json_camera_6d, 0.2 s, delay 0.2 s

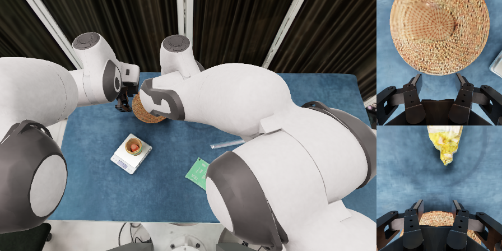R -50 -86 895, -6 37 93, -3 93 -37, 46. L -224 -90 889, 10 37 92, -1 93 -38, 54. Camera 851, 0 -38 -92
{"right": {"position": [-0.050, -0.086, 0.895], "rotation": [0.998, 0.052, 0.044, -0.032, 0.927, -0.375], "gripper": 0.046}, "left": {"position": [-0.224, -0.090, 0.889], "rotation": [0.995, -0.027, -0.092, -0.009, 0.927, -0.375], "gripper": 0.054}}

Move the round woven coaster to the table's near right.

{"right": {"position": [-0.037, -0.078, 0.850], "rotation": [0.996, 0.048, 0.069, -0.017, 0.921, -0.390], "gripper": 0.046}, "left": {"position": [-0.189, -0.079, 0.853], "rotation": [0.996, -0.022, -0.090, -0.015, 0.922, -0.387], "gripper": 0.054}}
